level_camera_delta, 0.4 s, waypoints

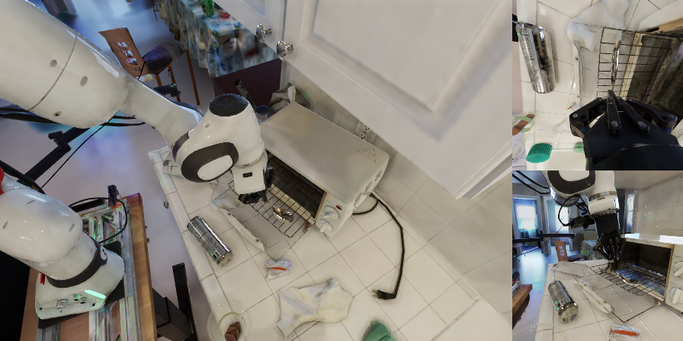R 19 637 399, 20 98 4, 64 -16 75, 1. Camera 755, 0 79 62, 100 0 0

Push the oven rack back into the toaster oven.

R483507448504464515499
